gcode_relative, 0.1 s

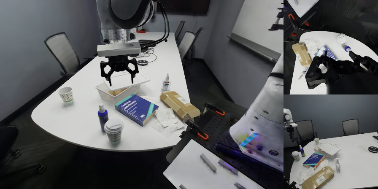R 483 259 320, -12 -1 -99, 57 82 -7, 88. Camera 90 546 607, 56 -59 -57, -71 -71 4

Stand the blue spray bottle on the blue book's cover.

G91 G1 X4.9 Y3.6 Z-4.8 A0.0 B-0.3 C-0.5 S87.6
